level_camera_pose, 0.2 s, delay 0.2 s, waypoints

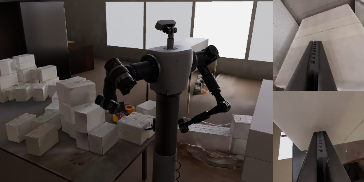R 77 924 1661, -98 17 -14, 17 98 -3, 0. L -140 908 1792, 23 91 -34, 79 3 61, 0. Camera 1064, 0 34 94, 100 0 0
R519731665402517486517598497000 L465727698523591466579503561000

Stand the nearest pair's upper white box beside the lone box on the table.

R520733667402514485515599493000 L466729699521590463579507561000
